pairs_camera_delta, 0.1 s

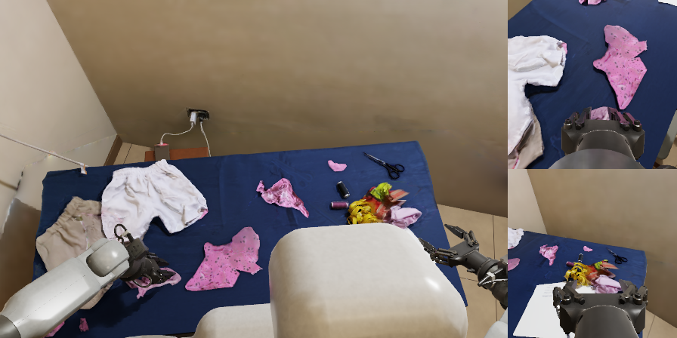R 489 174 1109, -37 -39 84, 90 -38 22, 89. L -249 298 1206, 35 26 90, 61 67 -43, 38. Camera 1264, -1 -44 -90

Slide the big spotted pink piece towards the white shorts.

L: position x=+21 y=+8 z=-3 rotation rx=-0.3 ry=-3.4 rz=-7.9 grip=+1
